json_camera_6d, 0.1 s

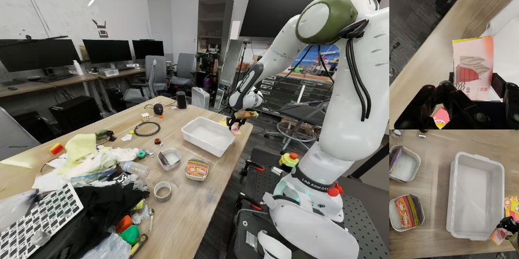R 292 -5 948, -3 81 59, -99 6 -13, 58. Camera 657, 3 -81 -59
{"arm": {"position": [0.292, -0.005, 0.948], "rotation": [0.142, 0.588, -0.797, -0.989, 0.062, -0.131], "gripper": 0.058}}

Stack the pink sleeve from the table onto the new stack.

{"arm": {"position": [0.292, -0.007, 0.945], "rotation": [0.146, 0.588, -0.796, -0.989, 0.061, -0.136], "gripper": 0.046}}
